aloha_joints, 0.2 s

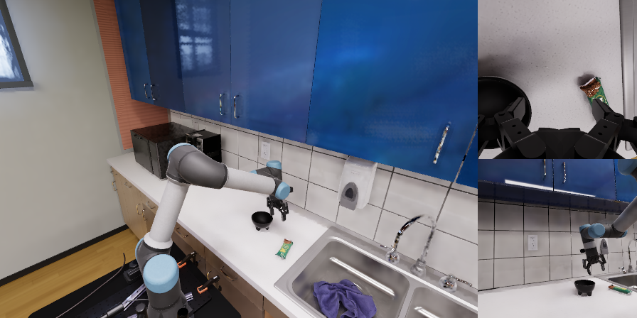R joints -192 -65 90 -114 -103 1, 634 -50 112, -6 -21 -98, -21 -95 22, 84. Camera -235 -624 872, 65 65 -38, 71 -71 0
[-3.348, -1.128, 1.574, -1.998, -1.789, 0.013, 0.99]

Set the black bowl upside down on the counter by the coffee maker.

[-3.142, -1.183, 1.680, -2.059, -1.863, 0.023, 0.99]
